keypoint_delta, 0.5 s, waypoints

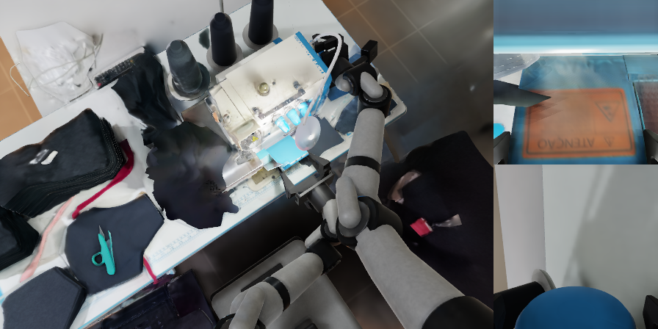R 185 754 467, -34 48 80, 27 87 -41, 78. L 116 783 180, -54 23 81, -83 1 -56, 76. Camera 842, 0 98 22, 100 0 0

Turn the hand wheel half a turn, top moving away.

R500507497498484503496496505 L502503498503503501496504496
